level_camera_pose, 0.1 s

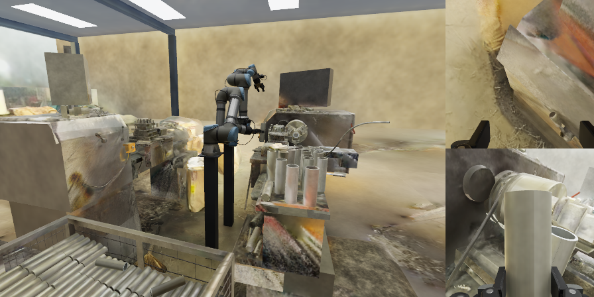R 350 335 2170, 94 16 30, 34 -26 -90, 44. L 444 -23 2892, 43 88 20, 47 -3 -88, 87. Camera 1384, 0 22 98, 100 0 0
R587584793594516530534474410044 L611494973543588520547497412087

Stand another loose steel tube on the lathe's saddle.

R587585784598502522522487403004 L611494973543588520548497412088
